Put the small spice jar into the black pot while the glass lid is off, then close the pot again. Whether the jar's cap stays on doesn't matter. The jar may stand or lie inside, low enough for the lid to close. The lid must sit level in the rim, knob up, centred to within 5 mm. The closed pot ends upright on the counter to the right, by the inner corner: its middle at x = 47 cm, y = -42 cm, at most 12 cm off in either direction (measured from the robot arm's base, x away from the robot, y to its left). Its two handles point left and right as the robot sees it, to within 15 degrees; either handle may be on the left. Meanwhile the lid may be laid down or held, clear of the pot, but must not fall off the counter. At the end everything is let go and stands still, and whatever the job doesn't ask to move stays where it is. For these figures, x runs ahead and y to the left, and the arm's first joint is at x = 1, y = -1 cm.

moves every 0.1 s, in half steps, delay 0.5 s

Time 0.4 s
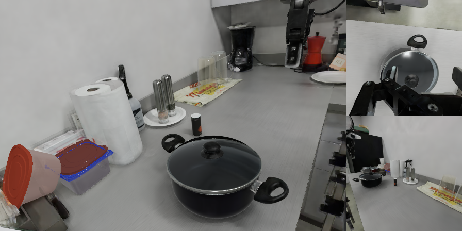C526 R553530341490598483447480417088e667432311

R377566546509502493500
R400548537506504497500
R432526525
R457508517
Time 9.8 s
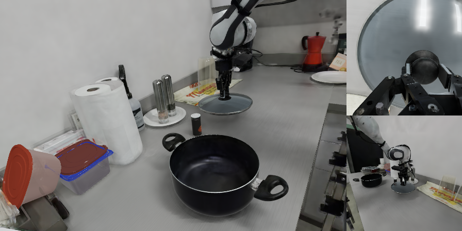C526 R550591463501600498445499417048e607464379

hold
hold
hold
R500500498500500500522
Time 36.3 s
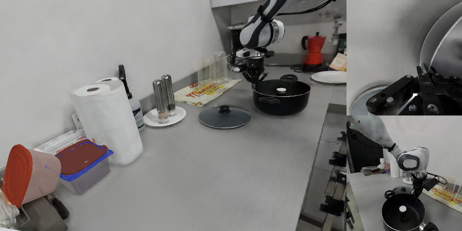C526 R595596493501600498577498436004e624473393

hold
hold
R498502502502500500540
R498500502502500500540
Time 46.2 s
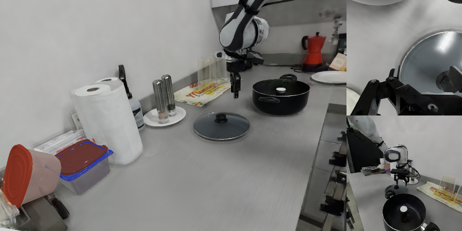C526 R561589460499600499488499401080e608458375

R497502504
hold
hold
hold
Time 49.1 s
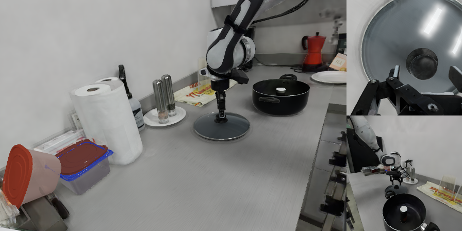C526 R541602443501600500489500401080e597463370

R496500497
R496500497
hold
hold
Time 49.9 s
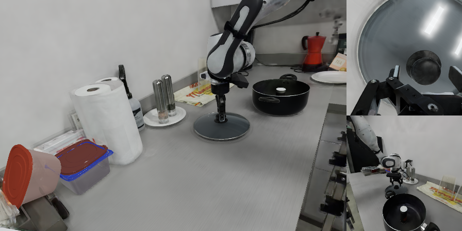C526 R541605443501600500489500401080e596465372

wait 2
R500500500500498500460
R500500500500498500460
R500500500500498500460
R500500500500498500460
R500500500500498500460
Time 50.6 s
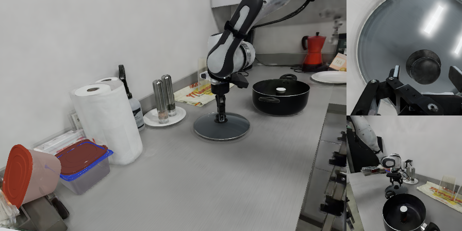C526 R541605443500600500489500401080e597465372

R500500500500500498460
R500500500500500498460
R500500500500500498460
hold
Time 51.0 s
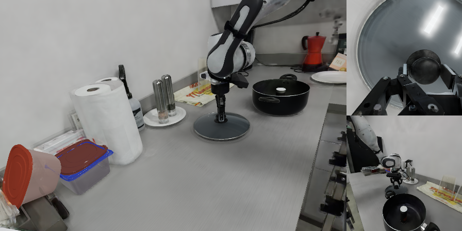C526 R541605443500600500489500401052e597465372

hold
hold
hold
hold
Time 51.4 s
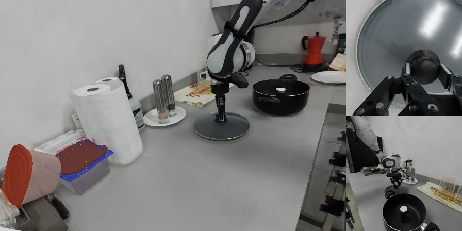C526 R541605443500600500489500401048e597465372

hold
R502484500
R502468500
R502428500500504500490
R502390500500508502490
R504342501500528502490
R508304499502546502490
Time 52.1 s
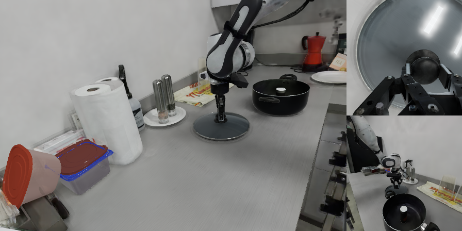C526 R540605443501600500489500401048e596465372

R532302504502558502490
R556316507502562502490
R598362519500566502490
R635404530500568502490
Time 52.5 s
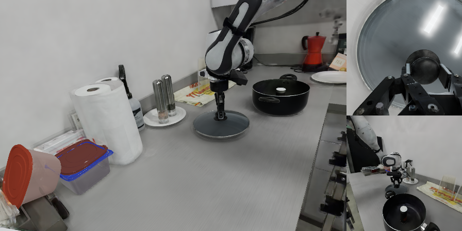C526 R540600444501600500488500401048e597463370

R660446539498572502490
R670470545497574504490
R671478547499574504490
R667480548499574506490
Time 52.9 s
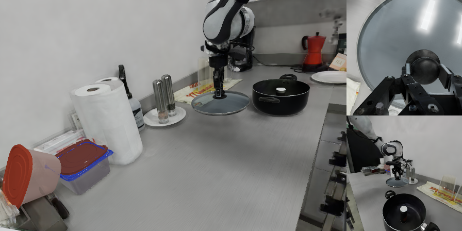C526 R542576448501600501463501407048e603452364

R661476550501574506490
R656474553503576506490
R654474555503574506490
R652476554503572506490
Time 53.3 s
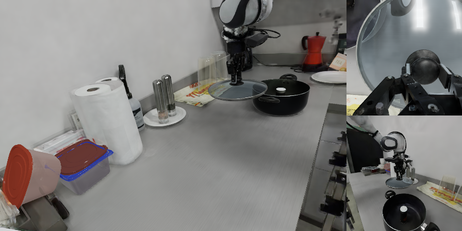C526 R565569457503600500433502425048e610447363

R639482551503554504490
R627490549501538504490
R590504538501522504490
R557516530499514504490
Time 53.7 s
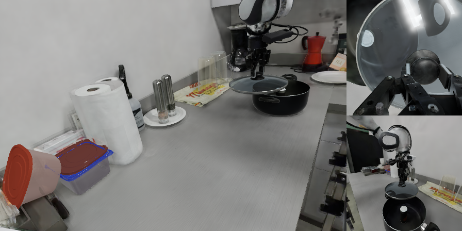C526 R590569467503600499411502454048e616446366

R526514520500506502490
R506506515
R498496512
R497488510
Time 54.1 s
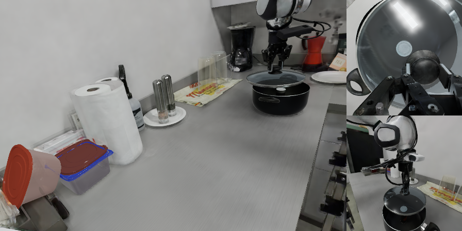C526 R612568474502600499402501479048e621446369

R497486508
R497486508
R499486506
R500490502
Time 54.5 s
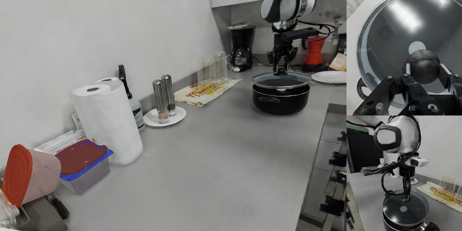C526 R618572476502600498402502483048e621448372

R502492498
R501494496
R501494494
R499496494
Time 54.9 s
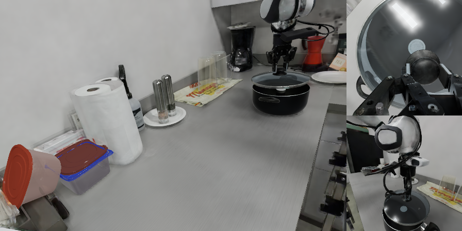C526 R617571477502600499402502483048e621449373

R499498492
R499500492
R501502492
R503502492
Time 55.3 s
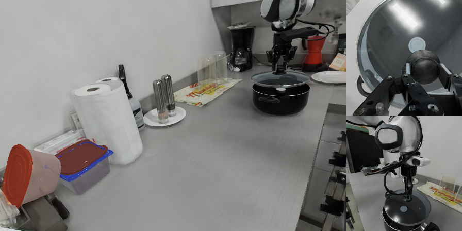C526 R617570478501600500401501483048e622449373

R503500494
hold
hold
hold
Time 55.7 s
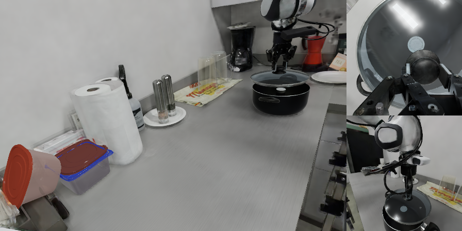C526 R617570478500600500401500483048e622448373

hold
hold
hold
R503508496510500499490
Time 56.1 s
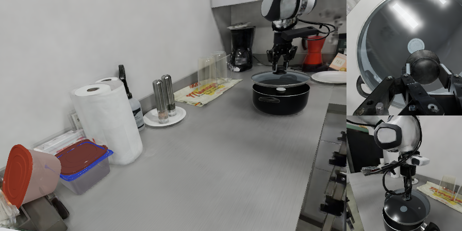C526 R617570477500600499401500483048e622448372

R503514490520500501490
R504518488526500499490
R500520484526500499490
R498520486520500501490
R497518492514500500490
R498514498510500501490
R497510506508500501490
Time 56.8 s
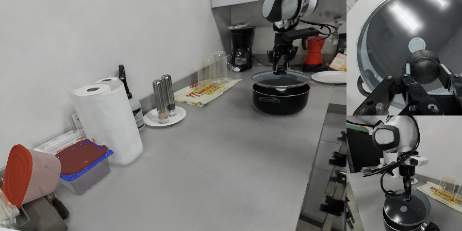C526 R618571477500600504401501483048e623447371

R497506508508500501490
R497502510506500501490
R497502508
R496504503502500502490
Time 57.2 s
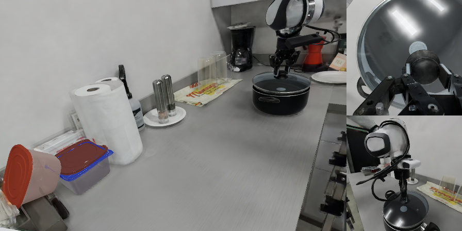C526 R618575474501599511402503483048e623445369

R496504499
R497506496500500502490
R497506494498500502490
R497506492496502501490
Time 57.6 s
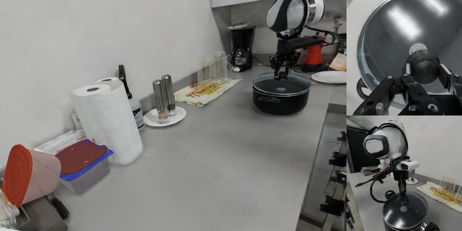C526 R618576474501599512402503483048e623445369

R497504494
R497504496
R498504498
R498504498
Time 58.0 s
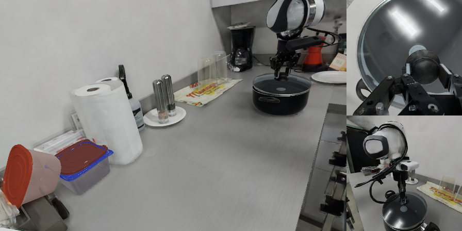C526 R618576473501599511402503483048e623445369

hold
hold
R500510502
R499518506
R499526508
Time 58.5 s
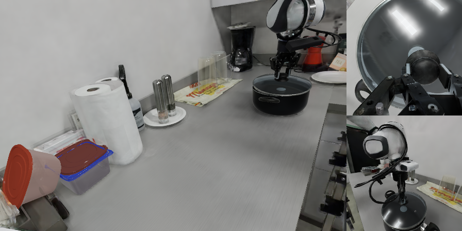C526 R618577472501599510402502483048e623445369

R501536510
R499534510
R499534510
R499532508
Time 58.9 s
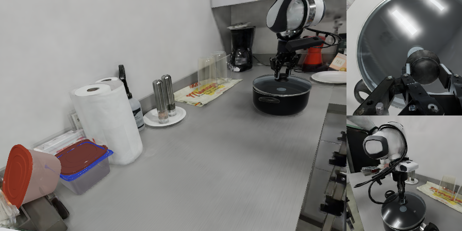C526 R618577472500600510401502484048e623445369

R499530508
R501528508
R501526508
R501520506
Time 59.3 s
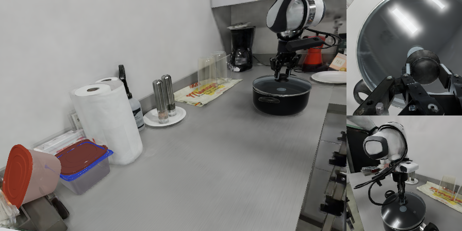C526 R618577472499600509401501484048e623446370

R503512504
R503512504
R503512504
R503512504502498498532
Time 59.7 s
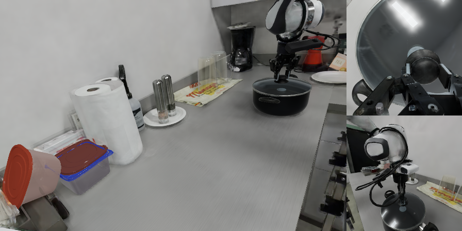C526 R617579472499600509401501484048e622447371

R503512504502498498532
R503496504502498498532
R503476504502500498525
R503436504500500498515
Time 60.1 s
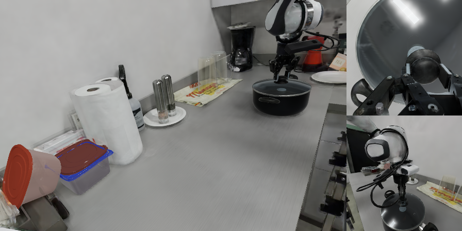C526 R617580472499600509401501484048e622447371

R503400504498500500506
R506362499492500499500
R507334491486502498500
R508334487484504498500
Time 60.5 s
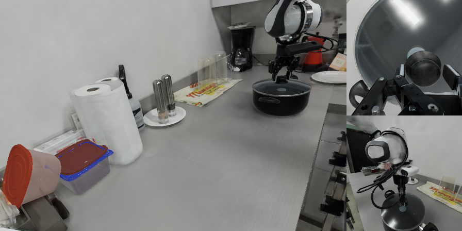C526 R617581472500600509401501483069e622447371

R508344485484504498500
R510380483488504496500
R514410486493506495500
R516444486495506493500
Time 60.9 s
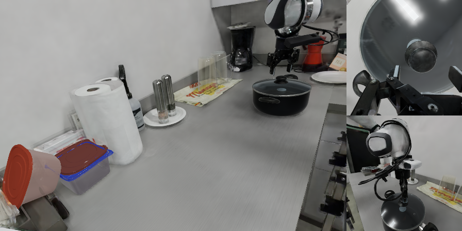C526 R617572474499600508402501481079e623445369

R516466486495506493500
R516478486497506494500
R516480488497506494500
R516480488497506494500
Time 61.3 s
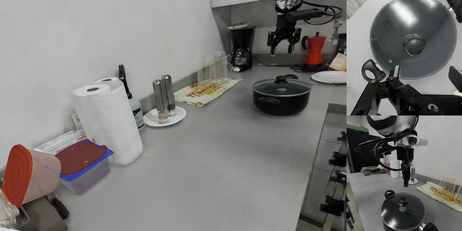C526 R616552474497600502402498481079e628440363

R516480488497504494500
R511482489499504494500
R507484493
R503490494
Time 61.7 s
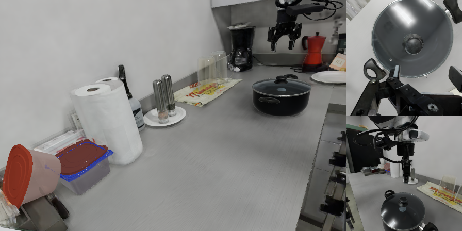C526 R616549474497600501402497481079e629439362

R501496494
R501502496
R501504496
R500506498
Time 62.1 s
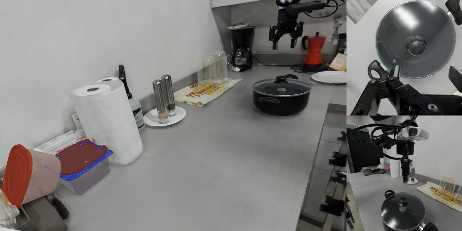C526 R617547473500600500402500483079e629439362

R500504498
hold
hold
hold
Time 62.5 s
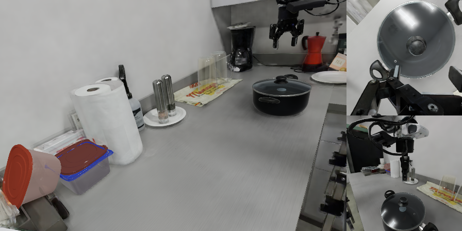C526 R618546473501600500401501483079e629438361

hold
hold
hold
hold
hold
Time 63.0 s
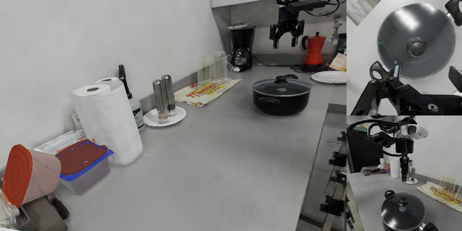C526 R618546473501600499401501483079e629438361

hold
hold
hold
hold
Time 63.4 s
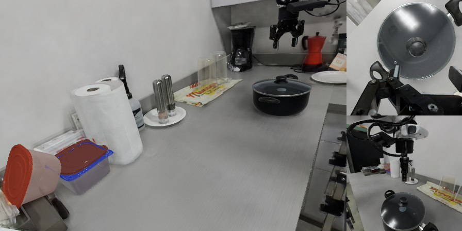C526 R618546473501600499401501483079e629438361

hold
hold
hold
hold
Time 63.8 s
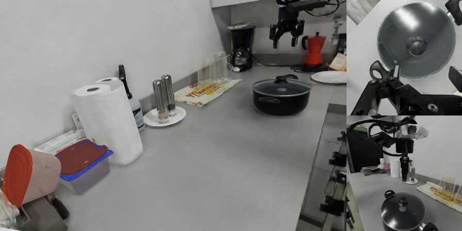C526 R618546473501600500401501483079e629438361

done
